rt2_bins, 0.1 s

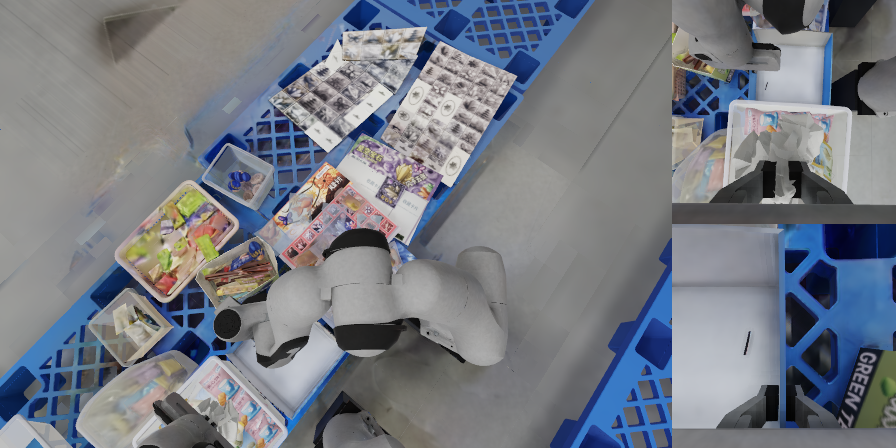R 423 163 53, 0 0 -100, 100 -4 0, 4. L 313 357 307, 0 0 -100, -100 0 0, 9. Camera 218 8 1235, 17 -21 -96, -78 -62 0

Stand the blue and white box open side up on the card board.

0 128 124 135 128 128 127 255 128 128 128 128 128 128 255
